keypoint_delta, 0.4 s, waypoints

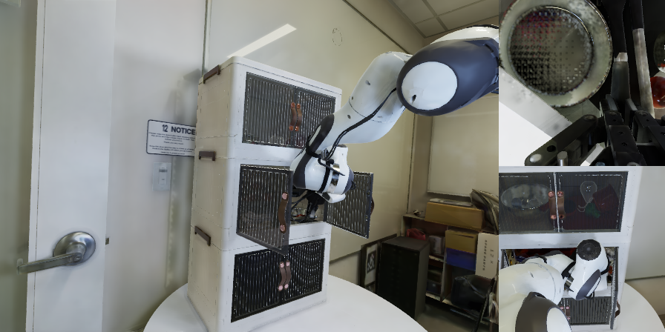R 238 231 927, -10 88 47, 24 -43 87, 11. Camera 536, 0 3 100, 100 -6 0

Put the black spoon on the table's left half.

R498498500504495510499505491
